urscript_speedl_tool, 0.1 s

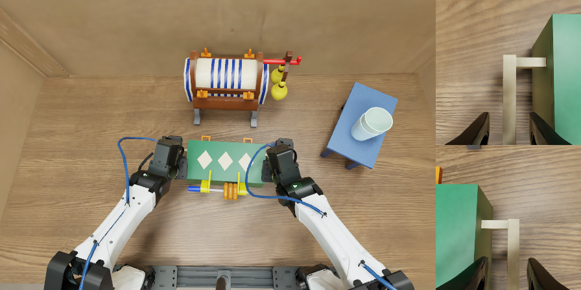R 160 762 201, 3 85 52, 100 1 -7, 29. L -166 776 212, 3 88 48, 100 1 -7, 30. Camera 869, -3 94 33, 100 3 0

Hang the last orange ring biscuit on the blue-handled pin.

speedl(in_tool([-0.010, 0.004, 0.017, 0.00, 0.00, 0.00]), a=5) # right
rq_move(178) # right
speedl(in_tool([-0.012, 0.002, 0.014, 0.01, -0.03, 0.00]), a=5) # left
rq_move(171) # left
